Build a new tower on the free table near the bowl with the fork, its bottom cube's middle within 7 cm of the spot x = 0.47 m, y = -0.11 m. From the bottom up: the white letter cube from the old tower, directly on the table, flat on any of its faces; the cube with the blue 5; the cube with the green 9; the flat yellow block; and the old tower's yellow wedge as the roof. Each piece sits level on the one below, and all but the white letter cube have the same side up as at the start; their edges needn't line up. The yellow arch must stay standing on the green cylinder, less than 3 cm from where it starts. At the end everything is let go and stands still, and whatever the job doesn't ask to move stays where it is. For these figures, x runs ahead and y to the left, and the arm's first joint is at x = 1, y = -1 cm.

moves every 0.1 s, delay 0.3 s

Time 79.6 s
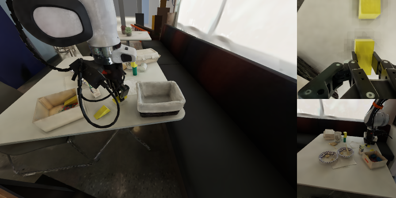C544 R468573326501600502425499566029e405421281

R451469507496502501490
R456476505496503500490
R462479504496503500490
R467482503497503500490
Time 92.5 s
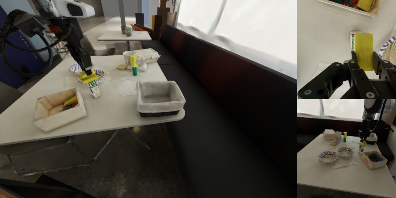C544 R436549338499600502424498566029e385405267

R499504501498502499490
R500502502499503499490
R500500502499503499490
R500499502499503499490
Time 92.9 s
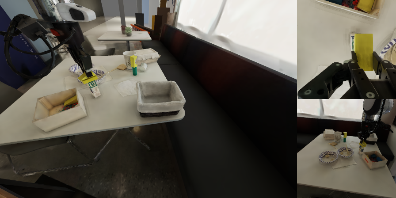C544 R436551338499600501424499565029e385406269

R500499502499503499490
hold
hold
hold
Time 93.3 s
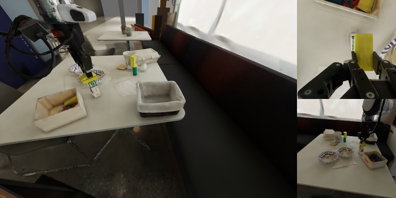C544 R436551338499600500425499566029e385406270

hold
R501500498
R501500498
R501500498
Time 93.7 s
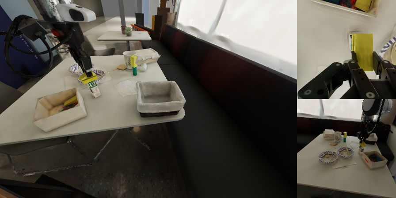C544 R435551339499600500426499567029e385406270

hold
hold
hold
hold
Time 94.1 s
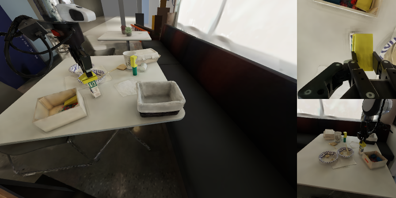C544 R436551339500600500426500567029e385406270

hold
R499501500
R500503500
R500503500
R500502500
R500501501501500500531
R501500501501500500531
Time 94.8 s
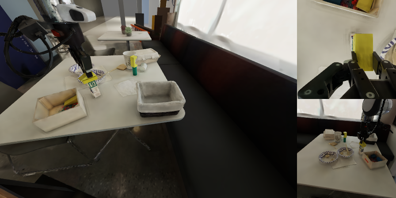C544 R436552339500600499426500567029e385406270

R501500501501500500531
R501500501501500500523
R501500501501500500513
hold
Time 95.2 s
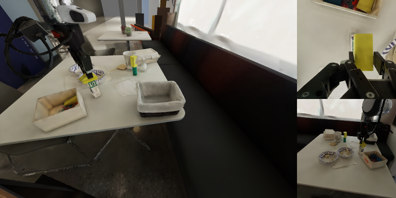C544 R436552338500600499426500567043e385406270

hold
hold
hold
hold
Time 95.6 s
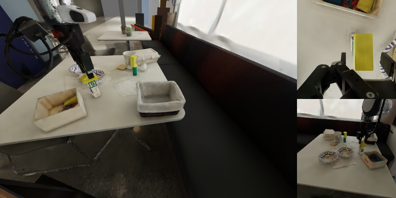C544 R436552338500600499426500567061e385406270

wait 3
R499489500
R499477500
R497459497
R494443493
R490442487
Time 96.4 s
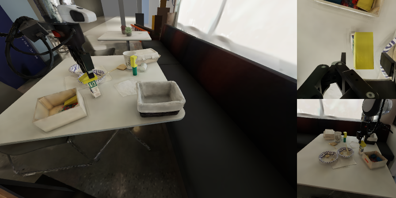C544 R436551339500600500426500568061e385406270

R487447482
R487464483
R487480484
R489492486497501499500
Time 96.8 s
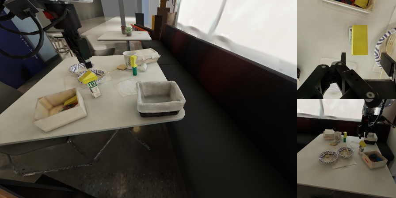C544 R437539340500600502425498567061e383402262

R491497488496501499500
R493498489496501499500
R494496490497501499500
R495495492
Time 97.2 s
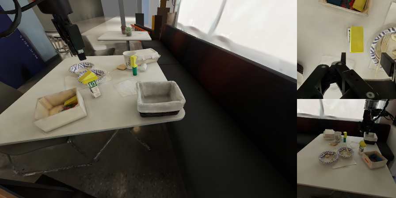C544 R436533338499600503425497567061e382400256

R496495494
R498496496
R499498498
hold
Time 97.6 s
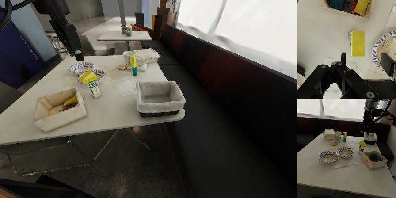C544 R434533336500600500426500567061e381400255

hold
R501502501
R501502502
R501501502
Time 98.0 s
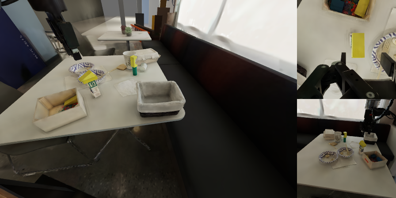C544 R434532335500600500426500567061e381399253

R501501502
R501501502
R501501502
R501501502
R501501502
R501501502
R501501502
R501501502
R501501502
R501501502
R501501501
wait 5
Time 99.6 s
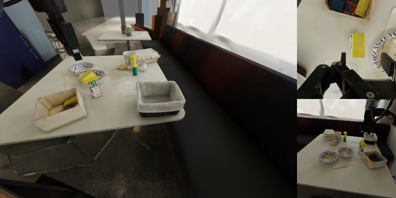C544 R434532335500600500426500567061e381399254

hold
hold
hold
hold
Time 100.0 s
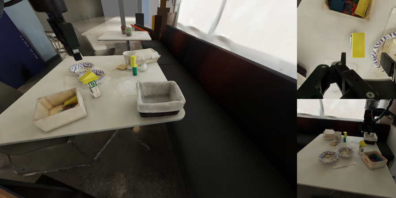C544 R434532335500600499426500567061e381399254

hold
hold
hold
hold
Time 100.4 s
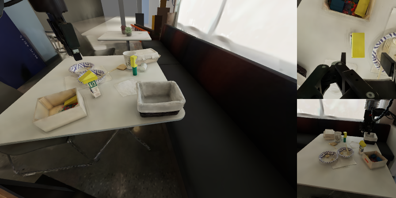C544 R434532335500600499426500567061e381399254

hold
hold
hold
hold
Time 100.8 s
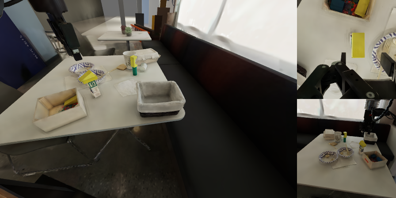C544 R434532335500600499426500567061e381399254

done
